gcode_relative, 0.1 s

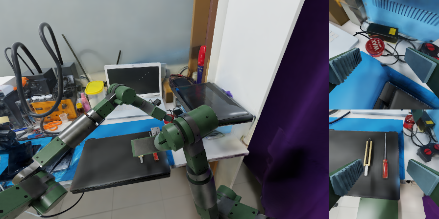R 529 -58 102, 67 4 -75, 6 -100 0, 80. L 748 -131 79, 32 -66 -68, -88 -48 4, 78. Base. Head -12 33. Camera 133 -12 510, 83 -17 -54, -20 -98 -1

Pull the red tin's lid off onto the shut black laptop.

T2 G91 G1 X8.8 Y-5.4 Z-1.3 A0.3 B-0.4 C-0.2 S78.0
